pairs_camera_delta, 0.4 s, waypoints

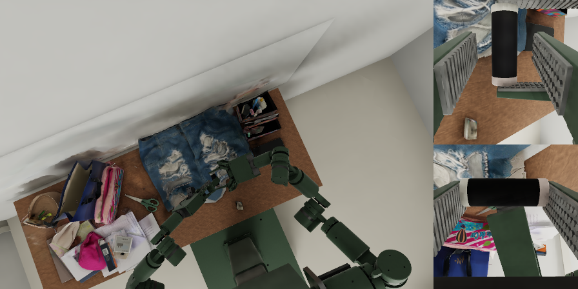R -7 147 1286, -65 34 67, 39 91 -8, 61. L -17 155 1278, 52 -44 73, 66 -34 -67, 42. Camera 1458, 0 -10 -100

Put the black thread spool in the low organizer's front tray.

R: rotation rx=+0.1 ry=+0.0 rz=+0.0 grip=-6 | L: position x=-10 y=+9 z=-15 rotation rx=+0.0 ry=-0.1 rz=-0.1 grip=+3
